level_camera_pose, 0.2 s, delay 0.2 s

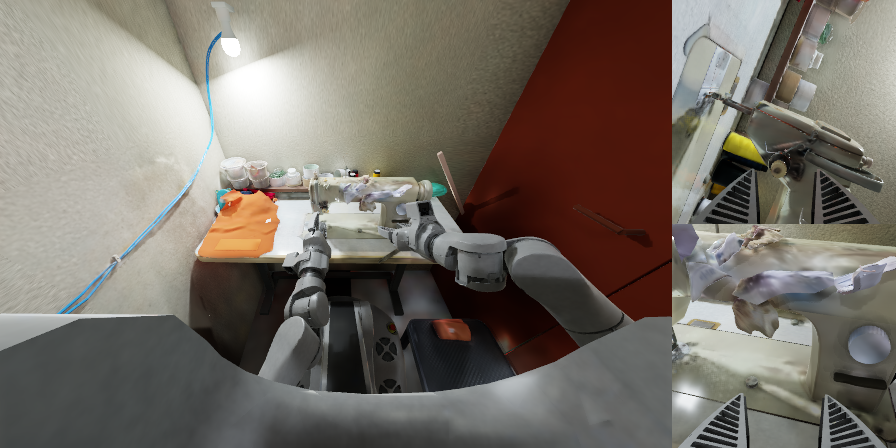R 183 415 491, -17 51 84, 98 -3 21, 60. L -58 417 535, 2 1 100, -40 -92 2, 46. Base. Camera 544, 0 63 78, 100 0 0
R546604373483551584598497521060 L486604384502501600460408502046 B500500500

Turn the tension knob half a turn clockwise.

R537614376485554583598499518060 L489604385500499600458409499046
